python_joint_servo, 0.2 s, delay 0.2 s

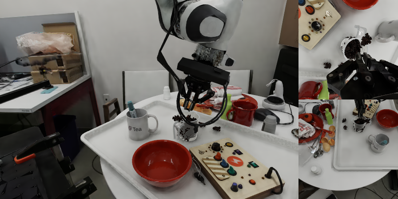R joints -16 44 9 -101 9 134 -37, 608 -35 126, -15 25 -96, -35 89 29, 9. Camera 155 -369 396, 59 71 -39, 75 -66 -7
arm.servo_j([-0.275, 0.762, 0.154, -1.759, 0.166, 2.336, -0.651])
arm.gripper.move(0.009)

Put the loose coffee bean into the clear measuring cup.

arm.servo_j([-0.309, 0.789, 0.187, -1.760, 0.197, 2.351, -0.721])
arm.gripper.move(0.000)
